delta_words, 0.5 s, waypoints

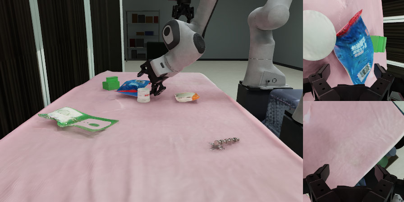R 172 -45 1257, 0 100 1, 78 0 62, 85. L -35 216 944, -61 57 55, -43 -82 38, 85. Camera 266, 0 30 96, 100 0 0

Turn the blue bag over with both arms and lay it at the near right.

R left 16 down 11 near 27 tipnear 18 ccw 7 tipleft 6 L left 22 up 1 away 22 tipaway 0 close 1
